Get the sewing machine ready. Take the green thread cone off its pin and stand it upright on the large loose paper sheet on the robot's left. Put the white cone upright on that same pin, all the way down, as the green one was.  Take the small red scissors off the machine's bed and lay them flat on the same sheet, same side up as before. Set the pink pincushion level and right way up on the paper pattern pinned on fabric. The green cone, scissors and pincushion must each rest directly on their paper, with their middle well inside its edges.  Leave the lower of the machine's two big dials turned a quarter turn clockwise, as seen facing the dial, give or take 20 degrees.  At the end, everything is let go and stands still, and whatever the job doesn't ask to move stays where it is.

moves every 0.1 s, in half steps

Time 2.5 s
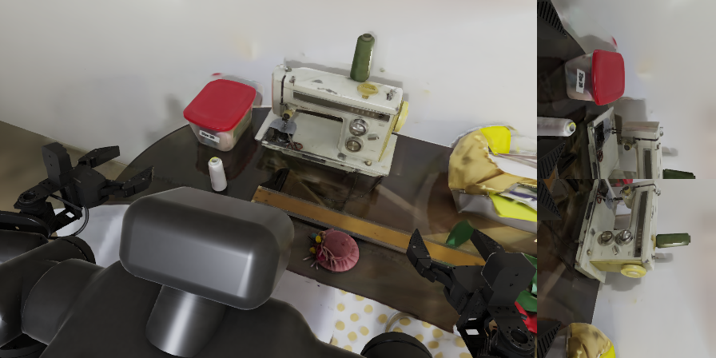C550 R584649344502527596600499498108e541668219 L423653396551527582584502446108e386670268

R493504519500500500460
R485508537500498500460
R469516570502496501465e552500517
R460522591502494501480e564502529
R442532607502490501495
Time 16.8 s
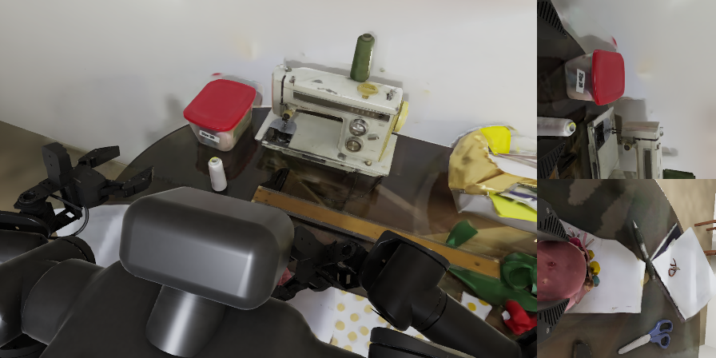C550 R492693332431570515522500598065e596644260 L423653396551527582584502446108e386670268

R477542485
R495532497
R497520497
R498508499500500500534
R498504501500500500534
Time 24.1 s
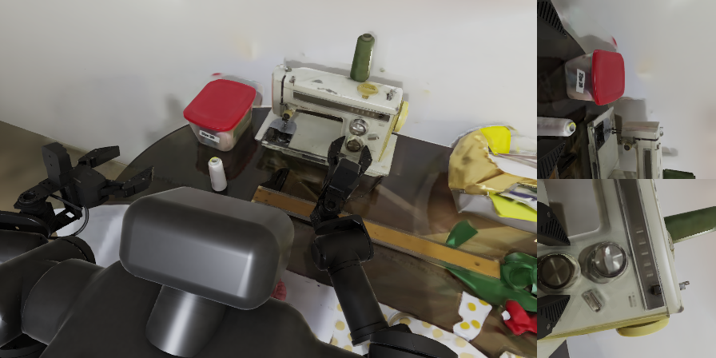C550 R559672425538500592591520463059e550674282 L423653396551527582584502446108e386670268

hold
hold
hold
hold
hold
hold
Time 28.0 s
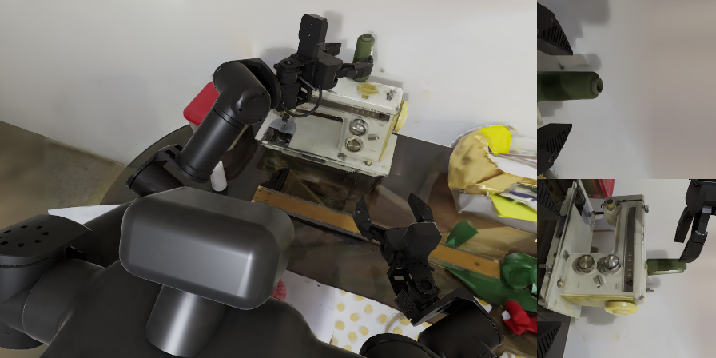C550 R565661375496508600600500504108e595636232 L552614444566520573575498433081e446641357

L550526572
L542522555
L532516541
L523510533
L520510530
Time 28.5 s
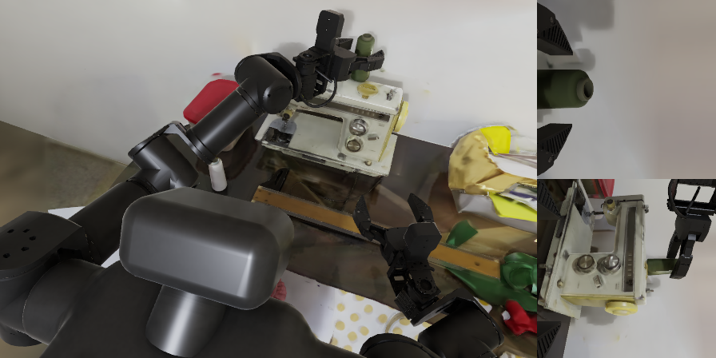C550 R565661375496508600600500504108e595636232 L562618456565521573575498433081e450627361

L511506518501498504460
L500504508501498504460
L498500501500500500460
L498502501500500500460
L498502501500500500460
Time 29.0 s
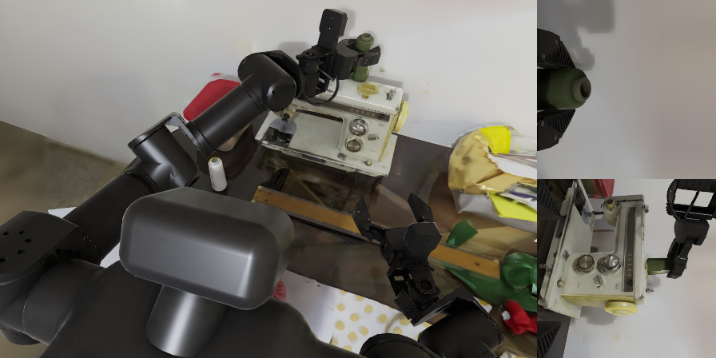C550 R565661375496508600600500504108e595636232 L563619457565521573575499434046e451623362

L500502500500500500460
L500502500500500500460
L500476500
L500450500
L498414499
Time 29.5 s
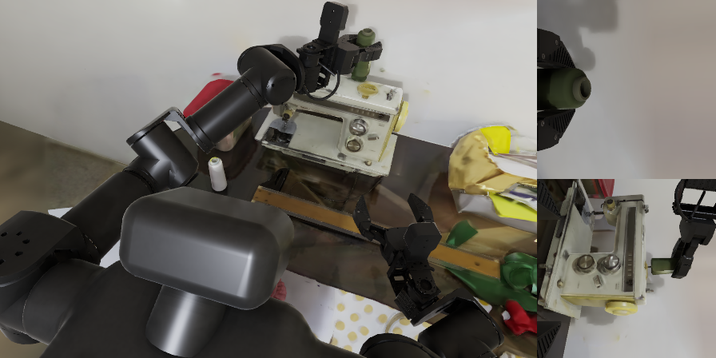C550 R565661375496508600600500504108e595636232 L563613457565522573575499434046e449621363

L495398495
L460430457
L424466423
L406514411
L404532412501500498490e389584503
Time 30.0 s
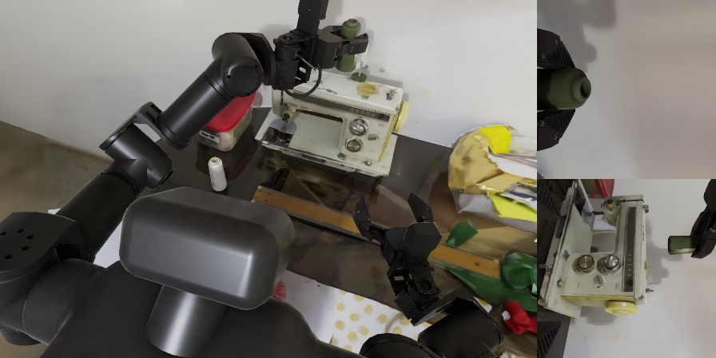C550 R565661375496508600600500504108e595636232 L547605443564522574576499435046e434627366

L399552423502496499490e390582490
L398562430
L399566432500498500490
L394562437499494498490
L396560435
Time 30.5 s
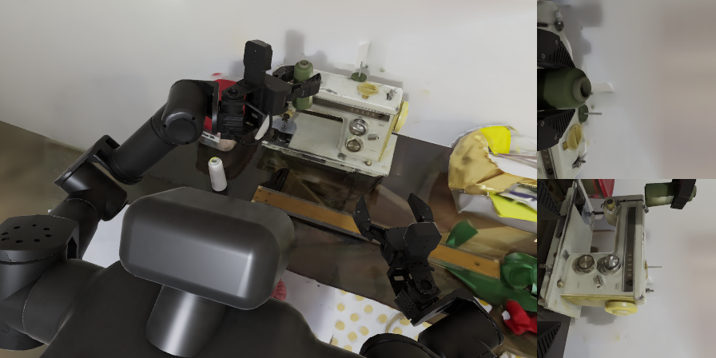C550 R565661375496508600600500504108e595636232 L520620426561521577579499438046e406645358

L394562435500496500490
L389560441500492500490e393546423
L390558438500494500490e389536411
L387560441500494500490
L385558442500492500490
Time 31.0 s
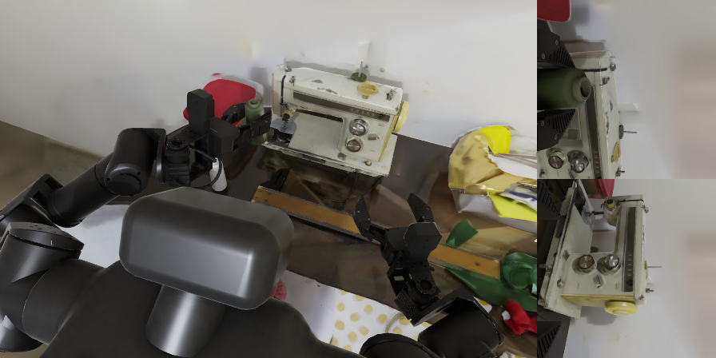C550 R565661375496508600600500504108e595636232 L491635412556521580582499443046e377650338

L385560442500492500490
L385560442498492501490
L384562444497492503490
L383562442499492502490e430452345
L372562439499492502490e463508282
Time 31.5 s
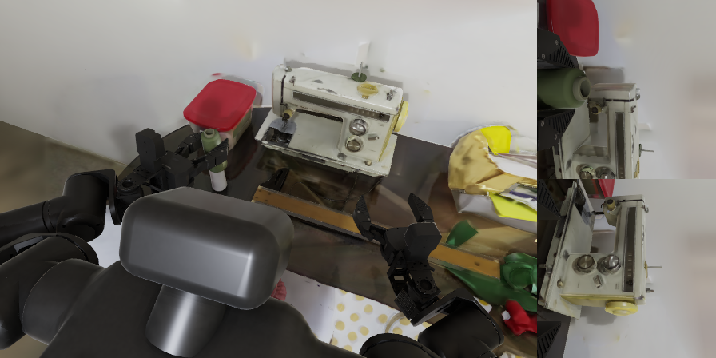C550 R565661375496508600600500504108e595636232 L467646400552519583585498448046e353635311

L342568436497486503490e483508235
L319570441498482507490e504474228
L319568443498480507490e525442259
L343558453495480505490
L364544462497484503490
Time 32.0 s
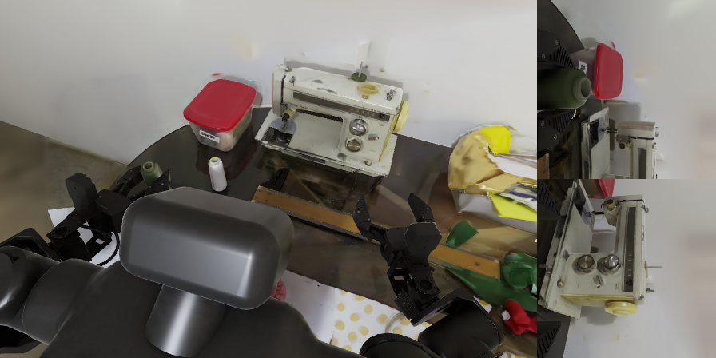C550 R565661375496508600600500504108e595636232 L430659387541520589591499458046e356630260

L363540466497484503490
L359538467499484502490
L369546469499484502490e548486438
L382558469499484502490e541506454
L425574474500490500490
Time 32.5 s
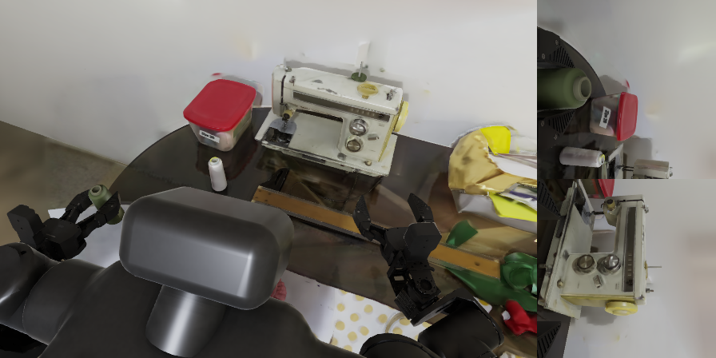C550 R565661375496508600600500504108e595636232 L400670379530521593595500469046e366624243

L458590476
L481578484
L490562492
L498536499
L498522501
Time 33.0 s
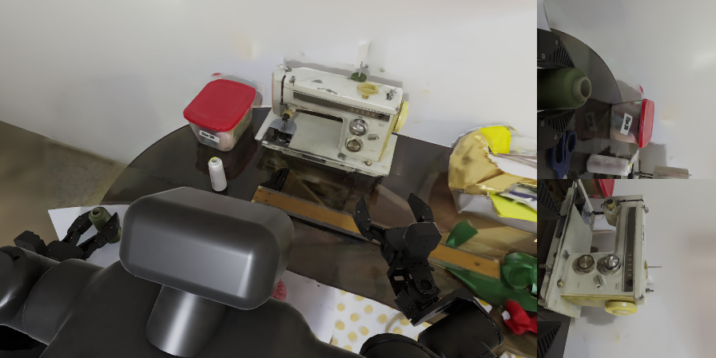C550 R565661375496508600600500504108e595636232 L396686375529521593595499470046e369633244

L498508501500500500536
L500504500500500500536e491496506
L500504500500500500532e491494506
L498504499500498500516
L496504499500498500505
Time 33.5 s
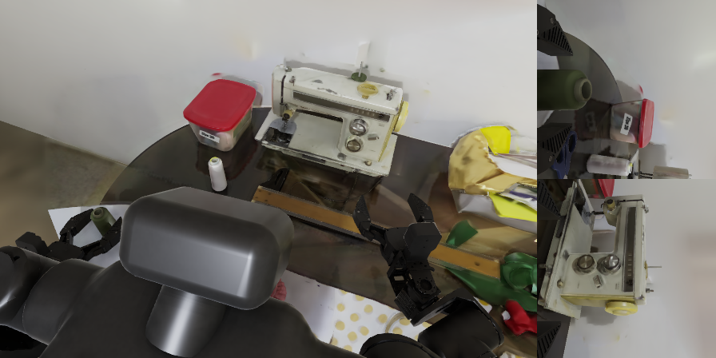C550 R565661375496508600600500504108e595636232 L396686376529521593596499470080e369633245

hold
hold
hold
hold
L499476496
L498450492
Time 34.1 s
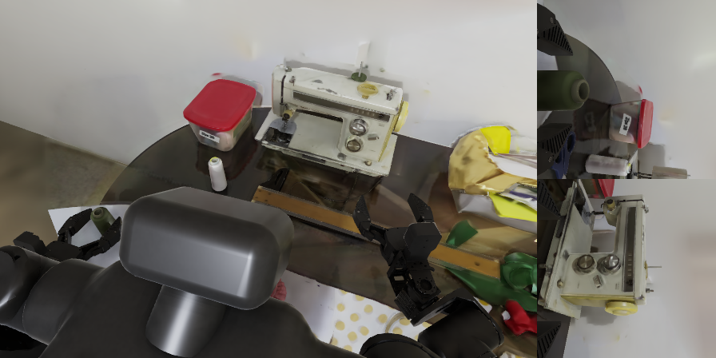C550 R565661375496508600600500504108e595636232 L396683375529521593596499470080e368631244

L498412486
L502390483
L552412507499504502510
L598444534499506502510
L627468549502512499508
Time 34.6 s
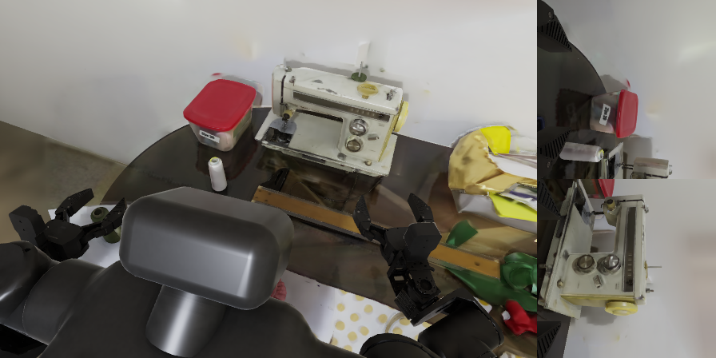C550 R565661375496508600600500504108e595636232 L407666378530522593595500469088e365620245

L630482552504512499500
L630502552501512498500
L631512550501512498500
L625530549501514498500
L621542551501514498500
